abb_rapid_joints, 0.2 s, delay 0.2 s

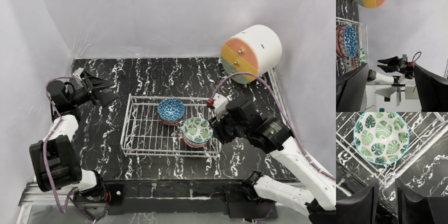R joints 41 51 60 -57 0 -3, 174 -159 222, 52 43 -74, 68 -74 5, 26. L joints 18 79 43 35 76 -90, 326 231 280, 54 -84 0, 2 1 100, 71. Camera -194 8 960, 52 2 -85, 0 -100 -2
T_ROB_R: MoveAbsJ [40.6,51.2,60.4,-57.1,0.0,-2.6], vmax, fine, tool0;
T_ROB_R: g_MoveTo 25.9;
T_ROB_L: MoveAbsJ [17.6,79.4,42.5,35.4,75.5,-90.1], vmax, fine, tool0;
T_ROB_L: g_MoveTo 71.5;

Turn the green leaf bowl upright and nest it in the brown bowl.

T_ROB_R: MoveAbsJ [32.8,49.3,59.5,-56.1,-10.1,-8.4], vmax, fine, tool0;
T_ROB_R: g_MoveTo 25.5;
T_ROB_L: g_MoveTo 71.3;
